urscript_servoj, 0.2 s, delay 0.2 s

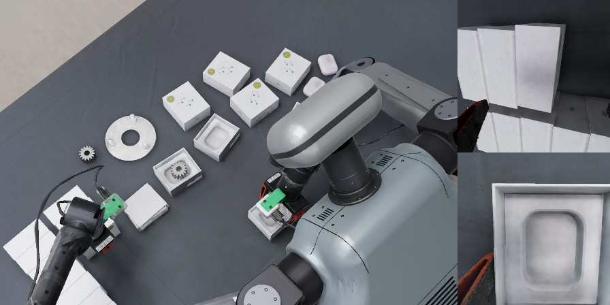R joints 4 160 -39 -44 -91 25, 195 -2 57, 0 34 -94, 100 -2 0, 82. L joints -33 114 -58 22 77 27, 419 374 145, 25 1 -97, -97 -6 -25, 91. Camera -81 399 1390, 32 -28 -90, -66 -75 0
servoj([0.0667, 2.7891, -0.6732, -0.7665, -1.5921, 0.4281]) # right
rq_move(26) # right
servoj([-0.5752, 1.9910, -1.0096, 0.3786, 1.3472, 0.4798]) # left
rq_move(1) # left

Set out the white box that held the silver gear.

servoj([0.0099, 2.7842, -0.7065, -0.8130, -1.5928, 0.3811]) # right
rq_move(142) # right
